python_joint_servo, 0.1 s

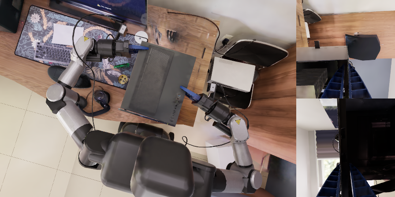R joints -4 -64 4 -123 35 -40 99, 342 -81 367, 34 94 -1, -1 0 -100, 19. L joints -50 68 -42 -72 -10 -64 -81, 480 136 373, 23 -97 1, 0 1 100, 9. Camera 215 54 1076, 6 1 -100, 26 -96 0
right.servo_j([-0.069, -1.118, 0.066, -2.147, 0.606, -0.704, 1.731])
right.gripper.move(0.019)
left.servo_j([-0.876, 1.184, -0.729, -1.253, -0.168, -1.120, -1.422])
left.gripper.move(0.009)

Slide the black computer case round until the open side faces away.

right.servo_j([-0.107, -1.109, 0.063, -2.097, 0.596, -0.716, 1.732])
right.gripper.move(0.000)
left.servo_j([-0.849, 1.200, -0.721, -1.280, -0.162, -1.069, -1.413])
left.gripper.move(0.000)
